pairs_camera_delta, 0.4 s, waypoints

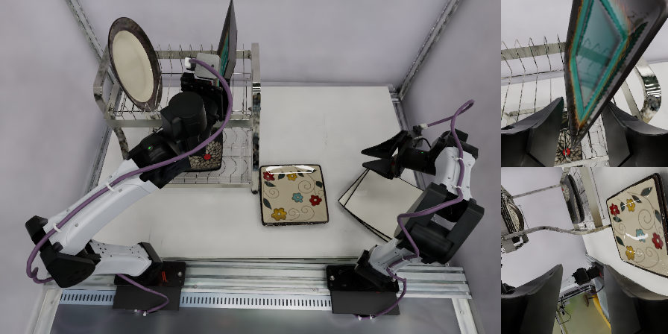R 329 -28 877, -72 -28 63, 30 70 65, 46. L -81 -180 709, 16 -83 53, 99 16 -5, 43. Camera 968, 0 -50 -87

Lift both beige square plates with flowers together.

R: position x=+0 y=+0 z=+0 grip=-1 | L: position x=-5 y=+67 z=-30 rotation rx=+2.7 ry=-4.6 rz=+5.3 grip=-1
